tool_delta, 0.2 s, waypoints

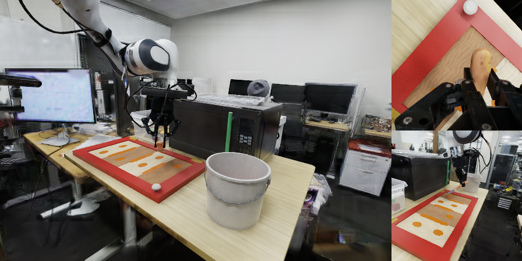R -110 228 607, -1 95 -30, -99 -5 -11, 23. Camera 354, 1 27 96, 100 -5 0

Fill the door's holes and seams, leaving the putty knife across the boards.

R474499502517490449477
